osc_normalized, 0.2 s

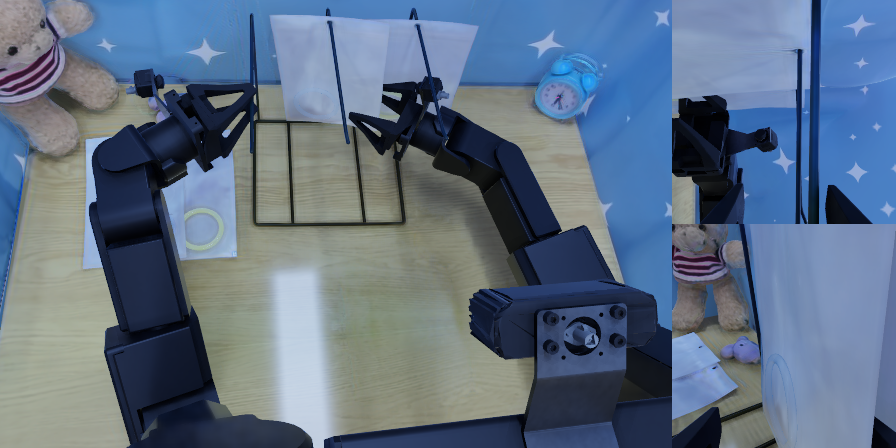R 533 -1 151, 53 85 -1, 85 -53 0, 59. L 459 176 265, 53 -85 3, -6 0 100, 36. Camera 45 158 810, 40 -13 -91, -11 -99 9

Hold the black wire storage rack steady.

[0.004, 0.028, 0.000, 0.000, 0.000, 0.000, -0.19, 0.016, -0.023, 0.000, 0.000, 0.000, 0.000, 0.28]
